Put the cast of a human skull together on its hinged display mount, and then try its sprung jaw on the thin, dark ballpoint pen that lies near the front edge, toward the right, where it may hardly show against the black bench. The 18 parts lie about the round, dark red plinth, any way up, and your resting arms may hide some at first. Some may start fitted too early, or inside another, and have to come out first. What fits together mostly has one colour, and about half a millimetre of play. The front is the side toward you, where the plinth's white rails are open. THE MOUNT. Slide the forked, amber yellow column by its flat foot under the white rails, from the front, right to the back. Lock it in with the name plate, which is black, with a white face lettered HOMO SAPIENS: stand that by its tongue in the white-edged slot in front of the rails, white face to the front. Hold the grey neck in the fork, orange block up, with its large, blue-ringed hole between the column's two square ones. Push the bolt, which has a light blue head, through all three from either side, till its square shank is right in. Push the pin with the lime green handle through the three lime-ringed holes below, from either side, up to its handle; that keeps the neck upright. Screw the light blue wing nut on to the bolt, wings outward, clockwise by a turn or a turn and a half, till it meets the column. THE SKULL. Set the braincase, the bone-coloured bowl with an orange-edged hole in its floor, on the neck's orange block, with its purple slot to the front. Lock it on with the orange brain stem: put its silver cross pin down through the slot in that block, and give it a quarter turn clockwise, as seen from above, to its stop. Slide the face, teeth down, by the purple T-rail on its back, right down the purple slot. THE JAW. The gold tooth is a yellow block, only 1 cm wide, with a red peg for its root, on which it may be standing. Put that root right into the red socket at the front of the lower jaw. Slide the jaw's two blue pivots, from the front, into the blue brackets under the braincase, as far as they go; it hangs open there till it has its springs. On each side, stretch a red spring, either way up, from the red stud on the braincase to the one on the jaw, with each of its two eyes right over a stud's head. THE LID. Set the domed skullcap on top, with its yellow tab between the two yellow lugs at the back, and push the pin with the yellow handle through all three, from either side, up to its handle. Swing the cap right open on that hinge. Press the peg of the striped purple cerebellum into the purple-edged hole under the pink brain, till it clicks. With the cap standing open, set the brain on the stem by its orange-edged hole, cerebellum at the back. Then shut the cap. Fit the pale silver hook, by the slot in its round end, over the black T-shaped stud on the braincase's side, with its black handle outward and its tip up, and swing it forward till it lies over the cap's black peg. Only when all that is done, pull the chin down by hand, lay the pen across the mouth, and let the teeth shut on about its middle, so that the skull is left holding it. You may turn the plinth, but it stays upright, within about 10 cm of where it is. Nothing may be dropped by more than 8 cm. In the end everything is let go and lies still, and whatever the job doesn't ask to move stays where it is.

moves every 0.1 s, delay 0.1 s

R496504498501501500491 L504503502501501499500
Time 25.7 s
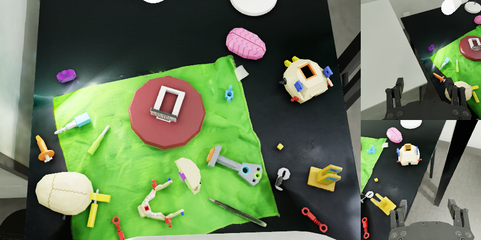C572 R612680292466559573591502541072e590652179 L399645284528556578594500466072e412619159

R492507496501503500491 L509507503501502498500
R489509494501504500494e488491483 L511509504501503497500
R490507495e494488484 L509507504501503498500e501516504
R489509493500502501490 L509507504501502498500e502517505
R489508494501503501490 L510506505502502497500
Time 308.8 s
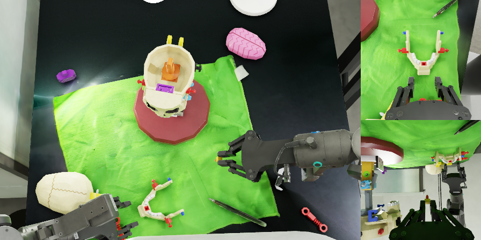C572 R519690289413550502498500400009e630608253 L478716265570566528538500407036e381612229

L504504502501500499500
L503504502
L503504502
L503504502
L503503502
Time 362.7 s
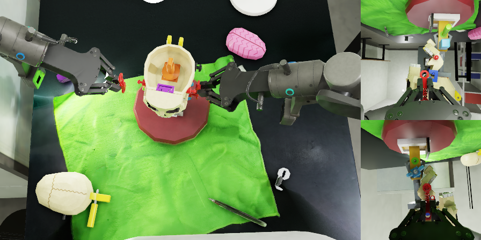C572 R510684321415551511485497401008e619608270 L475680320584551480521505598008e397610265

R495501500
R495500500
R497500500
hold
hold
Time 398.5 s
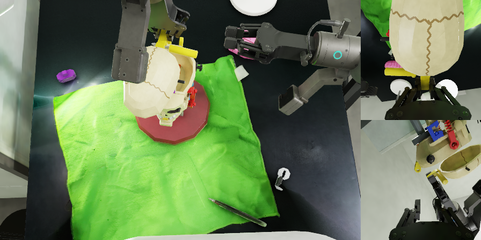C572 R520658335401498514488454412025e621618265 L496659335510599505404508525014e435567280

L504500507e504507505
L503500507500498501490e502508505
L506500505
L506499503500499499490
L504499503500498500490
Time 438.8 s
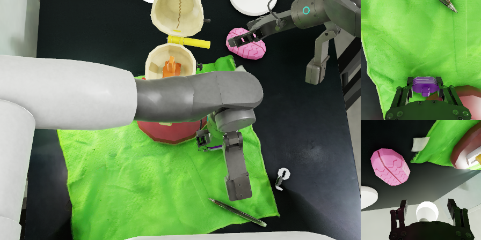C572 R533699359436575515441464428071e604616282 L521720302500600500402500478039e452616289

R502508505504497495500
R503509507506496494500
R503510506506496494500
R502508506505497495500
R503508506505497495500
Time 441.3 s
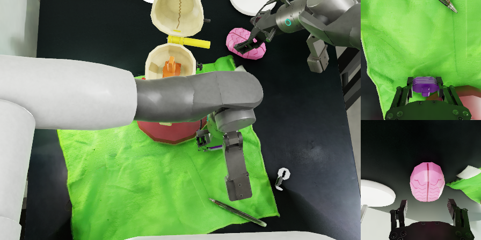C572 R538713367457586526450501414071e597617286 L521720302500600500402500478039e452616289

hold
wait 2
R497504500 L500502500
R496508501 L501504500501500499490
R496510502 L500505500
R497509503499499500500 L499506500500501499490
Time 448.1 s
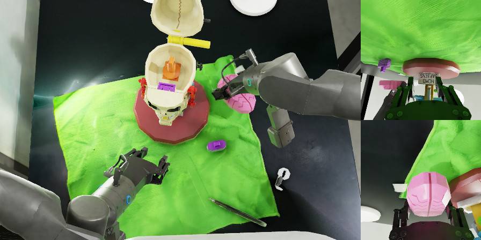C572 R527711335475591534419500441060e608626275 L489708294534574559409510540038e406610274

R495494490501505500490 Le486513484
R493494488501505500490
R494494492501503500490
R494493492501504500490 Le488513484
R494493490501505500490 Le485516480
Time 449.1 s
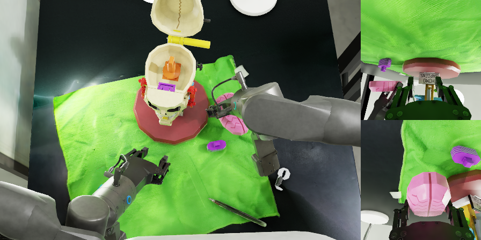C572 R526709324486592537411505455060e607630274 L490708294534574559409510539038e400616267

R493493492500504499490
R493493492500504499490
R494493490500505498490
R492493487500505499490
R494494491501504500490e492492510 Le495507491
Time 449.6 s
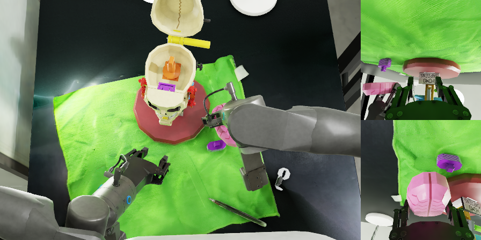C572 R524707317495593537407509465060e603632276 L490708294534574559409510540038e398619264

R494495491501504500490e493488511 Le495507491
R495494492502503500490
R494495490502503500490
R495496491502503500490
R494497490502502502490e495488509
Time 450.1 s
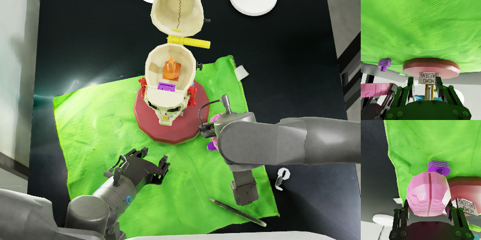C572 R523706312499592539405511472060e601630278 L490708294534574559409510540038e397620262

R496497492503502503490e497483510
R497495495504501502490
R497496495503501502490
R497497495503501502490
R498498495503501502490e497486508
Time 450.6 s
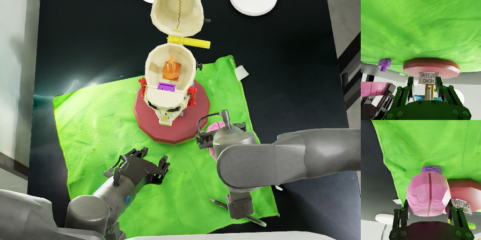C572 R522705307497590542403508475060e600627280 L489708294534574559409510540037e397621261

R498498496e495481511
R498495499502500502490
R497495499502501502490
R498495499502501502490e497488506 Le498503496
R498496498502500502490e496485508 Le498503496
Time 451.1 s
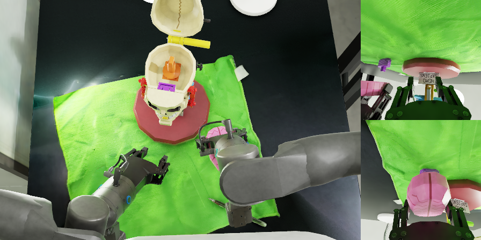C572 R522705304496589545403506478060e600624282 L489708294534574559409510540037e397621261

R497495499503500502490
R497496499503500502490
R497496499e496488506
R498497498501500502490e494485507
R497495500503500502490
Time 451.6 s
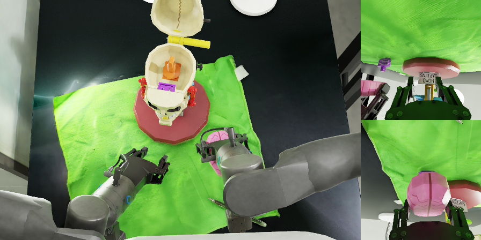C572 R521705302494588547402504478060e599619284 L489708294534574559409510540037e396621261

R498496499502501502490
R497496498502500502490
R498497498502500502490e493486507
R499497498501501502490e491483508
R498495502
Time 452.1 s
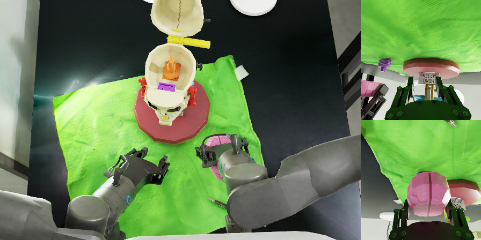C572 R521704300492587549402502480060e597616286 L489708294534574559409510540037e396621260

R498497503
R497497503
R497497503
R498498502
R499499502
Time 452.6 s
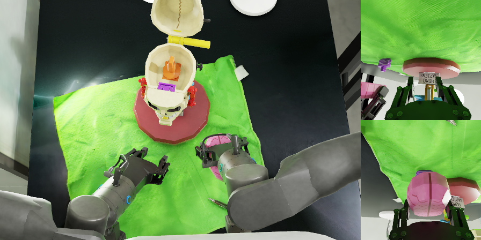C572 R521704301491587549402502479060e596614287 L489708294534574559409510540037e396621260

hold
hold
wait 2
R500503500
R501505500
R502507499501499500490
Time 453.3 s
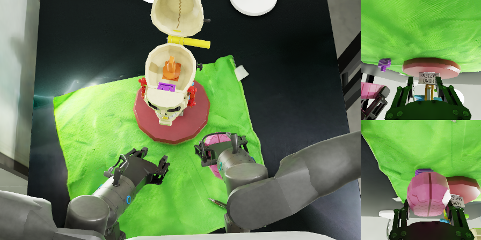C572 R521704301491586550402501480060e596614287 L489708294534574559409510540037e396621260

R502507499e491491505
R502507498e489489507
R502505502
R503506500
R502505500
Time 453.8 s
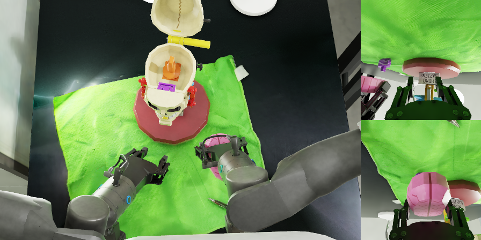C572 R521706301490586551402501479060e593611289 L489708294534574559409510540037e396621260

R501505499e495496503
R501504499e494495503
R502503500
R502504499
R501505499
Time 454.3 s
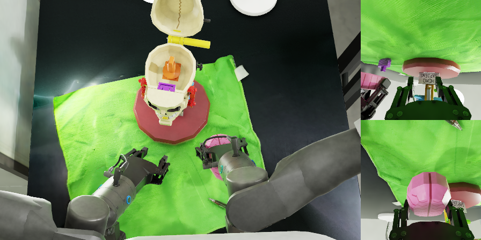C572 R521708302490586551402501479060e592611289 L489708294534574559409510540037e396621260

R501506499
R501505499
R501505498
R500506498
R501505498
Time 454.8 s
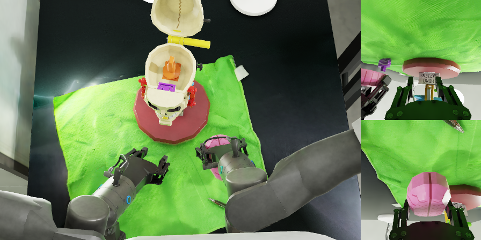C572 R521710302490586551402501479060e591612290 L489708294534574559409510540037e396621260

R501503499
R501502499e497497501
R501502499
hold
hold
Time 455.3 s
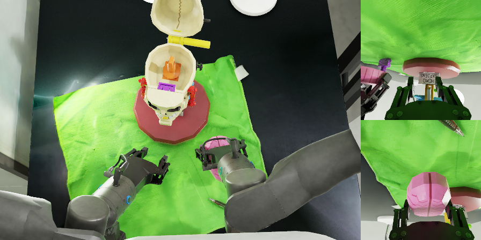C572 R521711301490586551402501479060e590612290 L489708294534574559409510540037e396621260

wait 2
R502501499
R502501499
R501501500
R500502500
R499502499
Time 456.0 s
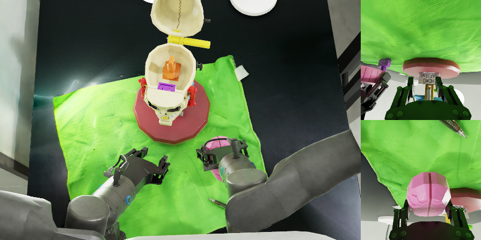C572 R522711301490586551402502479060e591612290 L489708294534574559409510540037e396621260

R500502500
R499502500
R499503500
R499504500
R499503500
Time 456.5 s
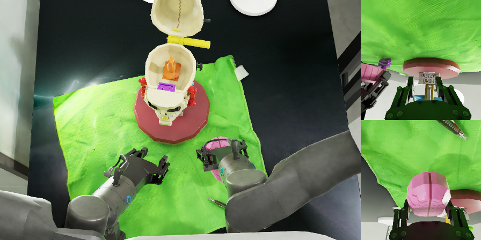C572 R522712301491586551402502479060e590612290 L489708294534574559409510540037e396621260

R499503500
R499504499
R499503499
hold
hold
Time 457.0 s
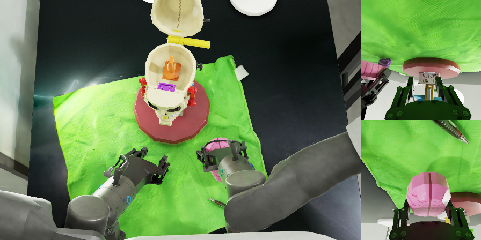C572 R522714301491586551402502479060e590613290 L489708294534574559409510540037e396621260

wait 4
R500502500
R500503501
R500503501
R501503500
R501504499
R501504499
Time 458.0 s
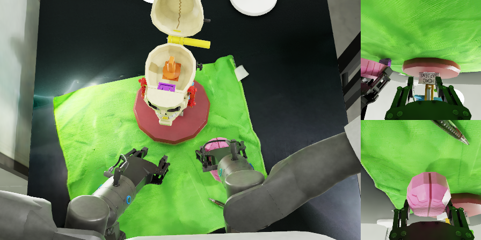C572 R522715301490586551402501479060e590614290 L489708294534574559409510540037e396621260

R501504499e504506497
R500504500e505506497
R502504499
R503504499
R503504498
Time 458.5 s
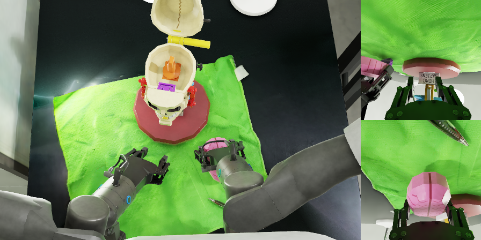C572 R521716302489585552402501479060e590616289 L489708294534574559409510540037e396621260

R503504498
R504504498
R504504498
R503504498
R503504498
R504504498
R504504498
R504504498
R504504498
R504504498
R504504498
R503498498
R502492499
R502486500
R499487502
R499487503
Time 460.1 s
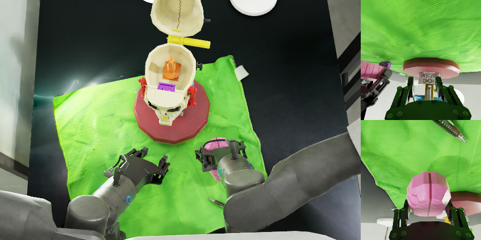C572 R521713301490586551402501479060e591614289 L489708294534574559409510540037e396621260

R500486504500502498490
R499484505500503497490
R497488503
R498493502e494490503
R500497501e495492503
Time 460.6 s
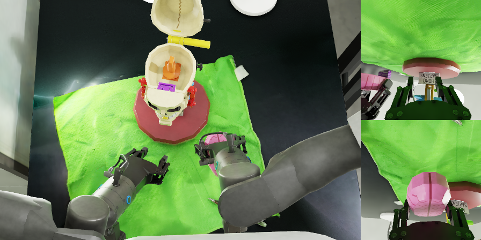C572 R521708303494586550402504481060e590611290 L489708294534574559409510540037e396621260

R500498501
hold
hold
R498495503497502493490
R497491507494504487490
R493489511496503491490
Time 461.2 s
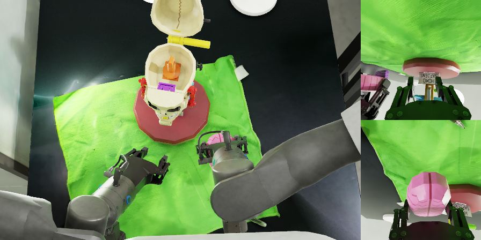C572 R522707302502589546402511483060e586608292 L489708294534574559409510540037e396621260

R495488510498503494490e475476507
R498487506498504493490e472471507
R497483510499504492490
R499488506499504494490
R497487505500503497490e485480501
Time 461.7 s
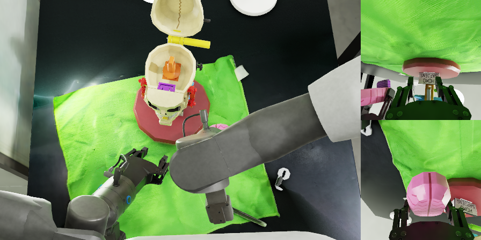C572 R521701305517590540403523488060e575599295 L489708294534574559409510540037e396621260

R499486503499503498490e486474500
R500483507501503498490
R500488505501502498490
R499488504501501501490e496479497
R500486505501500504490e501472495
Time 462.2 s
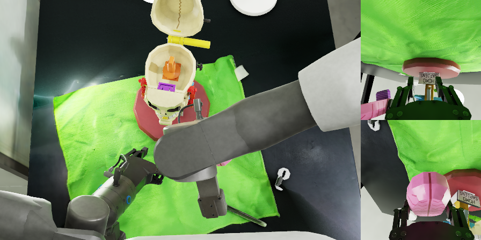C572 R520695306521590538404526493060e570592295 L489708294534574559409510540037e396621260

R502483507502499505490
R503488504501500503490
R502489504501499504490e506479494
R501487504502498507490e509474492
R504484507503499507490
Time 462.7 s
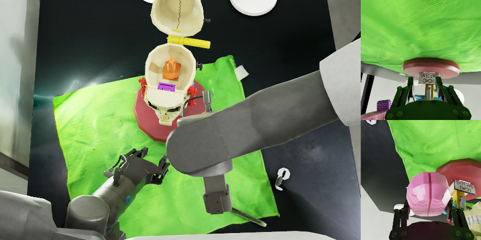C572 R520689308513591540402518492060e573581292 L489708294534574559409510540037e396621260

R503488504502499505490
R502488504501499504490
R502487503501500505490
R501485505502500506490e515487492
R500488503502499504490e510488493
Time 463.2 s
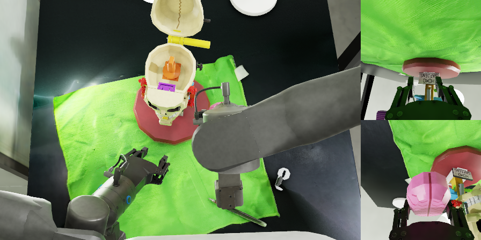C572 R521683310505590543401510491060e580575289 L489708294534574559409510540037e396621260

R502488504501501502490
R502487504
R501484505501501502490
R500488503
R499488503500502501490
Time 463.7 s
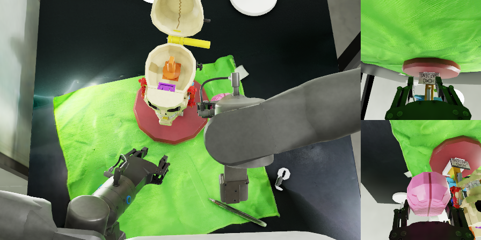C572 R522676312501589545400505492060e585571286 L489708294534574559409510540037e396621260

R499486503
R498484506501502501490
R499487505e498488494
R498488506502502501490e496487494
R497487508503502501490
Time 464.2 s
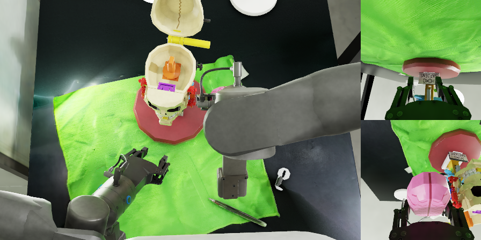C572 R521670313501589545400504494060e586567284 L489708294534574559409510540037e396621260

R495486508503503502490
R496489506502502502490
R495490506503501503490
R494489508503502504490e500492495
R493487509504502504490e499491495
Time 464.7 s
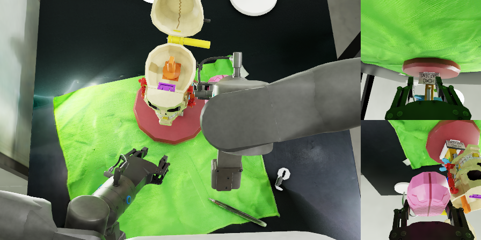C572 R519665316499587549400500498060e586564282 L489708294534574559409510540037e396621260

R496490508503501502490
R494491507503500503490
R492489508503501505490
R492488509503502505490
R494491507503501504490
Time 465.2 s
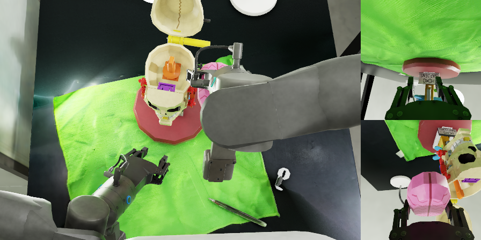C572 R516661319495585553400495499060e586562281 L489708294534574559409510540037e396621260

R492491507502501503490
R491491507501502503490
R489490508501502503490
R492493506
R491495505500502501490
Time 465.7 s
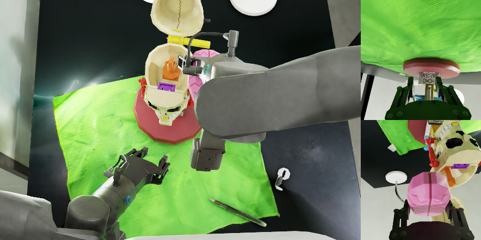C572 R512656323492582556401489502060e585562281 L489708294534574559409510540037e396621260

R489496506499502501490
R486495507499502501490
R490496505499502500490
R489498504499503498490
R488499505499504497490
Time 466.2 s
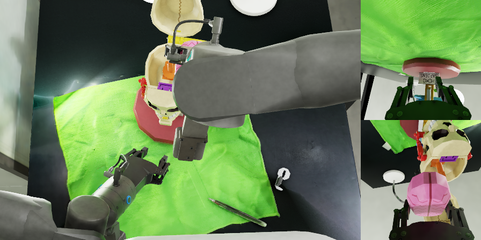C572 R507654326494583555401489506060e581562282 L489708294534574559409510540037e396621260

R487499506499504498490
R489499505499503498490e480494499
R490500504499503498490e479494498
R492500505500503497490
R493501504500503497490
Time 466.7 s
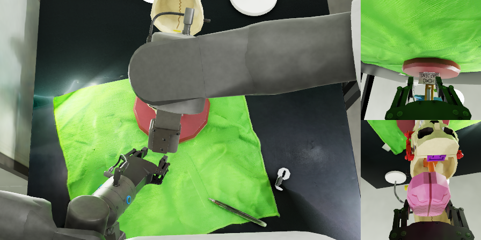C572 R502654328501585553401494512060e570561284 L489708294534574559409510540037e396621260

R493502503500503498490
R493501503500503498490
R494501502
R495501501500501499490
R498503501e492497498
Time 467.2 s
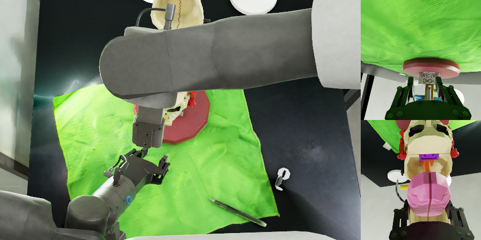C572 R499655329506584553401497516060e564562284 L489708294534574559409510540037e396621260

R498504501e493497498
R500503502
R500503501
R500504501
R500505500
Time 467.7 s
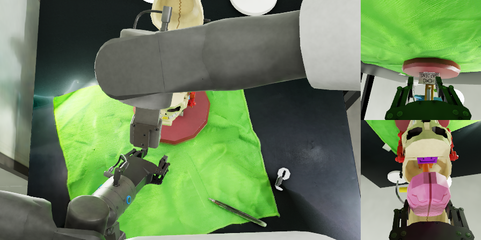C572 R498657330507584553401498516060e561561284 L489708294534574559409510540037e396621260

R499504501
R499504501
R499504501
R500505501500501500490
R500505501
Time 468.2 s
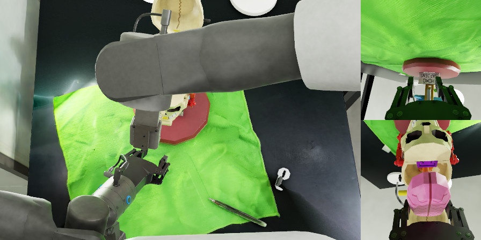C572 R498659330507584553401498517060e561562285 L489708294534574559409510540037e396621260

R499504500
R499502500
hold
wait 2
R500502502499500499490
R501503503499500498490
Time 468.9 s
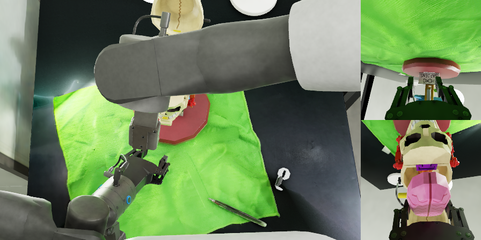C572 R498660330508585553402498517060e560563285 L489708294534574559409510540037e396621260

R501503502
R501503500
R500503499
R500503500
R500503500
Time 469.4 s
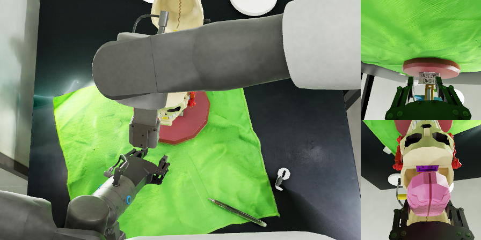C572 R498662330509585552402500517060e559564286 L489708294534574559409510540037e396621260

R500503500
R500503500
R500504500
R500503500
R500503500
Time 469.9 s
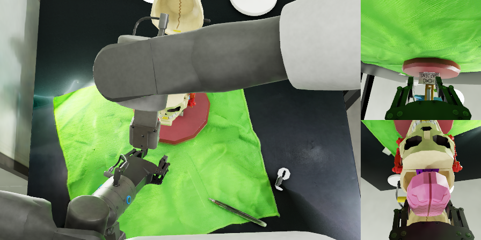C572 R498663330509585552402500517060e558565286 L489708294534574559409510540037e396621260

R500504500
R500504500e502507504
R500504500e502507504
R500504500
R500502500
